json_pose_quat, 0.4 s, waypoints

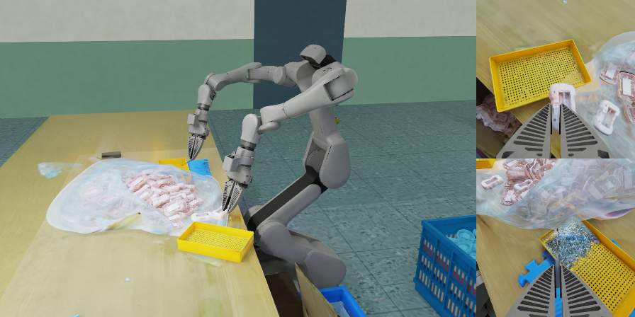R 489 -304 105, 34 33 -88, 69 -72 0, 8. L 503 294 101, 37 11 -92, 51 -85 10, 15. Camera 964 1688 839, -32 -88 -34, -94 34 0
{"right": {"position": [0.489, -0.304, 0.105], "rotation": [0.089, -0.900, -0.362, -0.227], "gripper": 0.008}, "left": {"position": [0.503, 0.294, 0.101], "rotation": [0.004, -0.942, -0.271, -0.197], "gripper": 0.015}}

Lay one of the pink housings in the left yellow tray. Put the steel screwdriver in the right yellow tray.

{"right": {"position": [0.542, -0.408, 0.097], "rotation": [0.080, -0.910, -0.335, -0.228], "gripper": 0.004}, "left": {"position": [0.493, 0.406, 0.094], "rotation": [0.060, -0.904, -0.384, -0.181], "gripper": 0.011}}
